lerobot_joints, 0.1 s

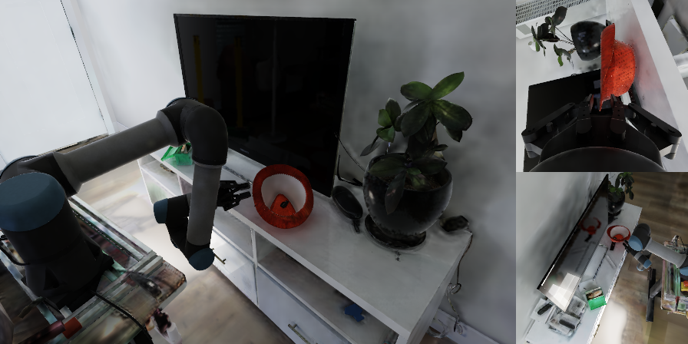R joints -204 -6 114 -289 -111 102, 504 -175 305, 71 -71 4, 18 13 -98, 36. Camera -174 -625 882, 74 43 -53, 47 -88 -5
{"j1.pos": -204.0, "j2.pos": -6.5, "j3.pos": 113.8, "j4.pos": -289.5, "j5.pos": -111.0, "j6.pos": 101.9, "grip.pos": 43}

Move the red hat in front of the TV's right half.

{"j1.pos": -205.0, "j2.pos": -6.9, "j3.pos": 112.6, "j4.pos": -287.9, "j5.pos": -110.0, "j6.pos": 102.0, "grip.pos": 33}
